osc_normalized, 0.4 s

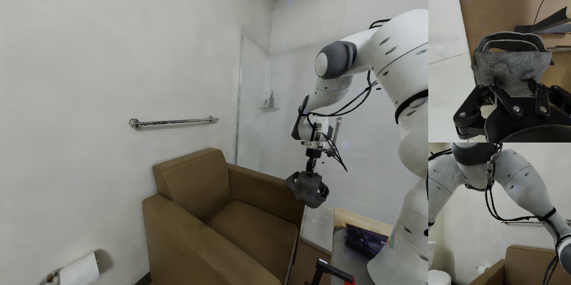R 256 -519 41, -1 2 -100, 6 100 2, 66. Camera 194 455 396, 64 -74 -21, -75 -66 2

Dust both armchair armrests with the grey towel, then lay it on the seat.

[-0.003, 0.000, -0.007, 0.000, 0.000, 0.000, 0.33]
